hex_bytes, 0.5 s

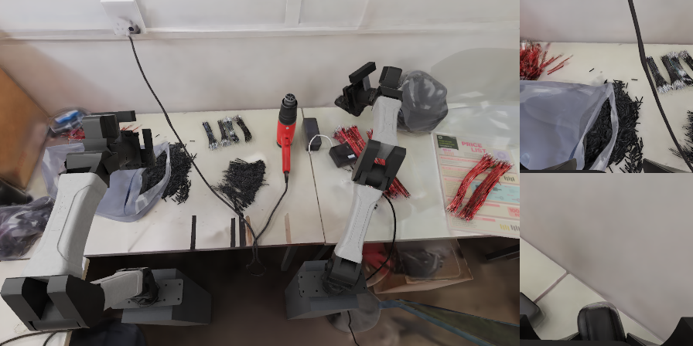R 338 761 749, -44 53 72, 80 -13 59, 50. L -337 661 422, -4 70 71, 100 -1 7, 74. Camera 877, 1 87 50, 100 -1 0

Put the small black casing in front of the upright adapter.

80480F8047FF8007F6E528017FC800800800800000
